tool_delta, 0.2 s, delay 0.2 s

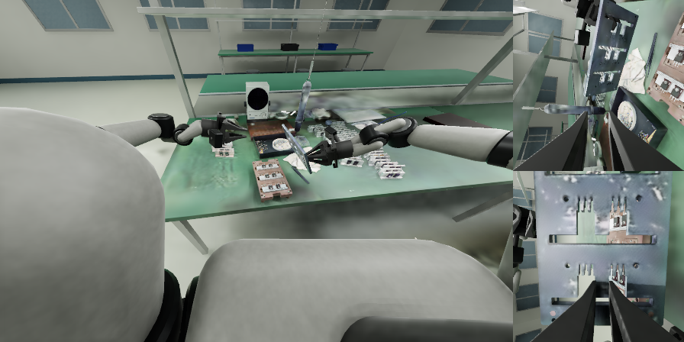R 180 330 391, -89 42 18, 44 89 9, 12. L -43 261 437, 96 23 16, -18 95 -26, 20. Base. Camera 475, 0 72 70, 100 0 0

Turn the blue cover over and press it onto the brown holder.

R488476527527501519488 L503503527504504510501 B500500500
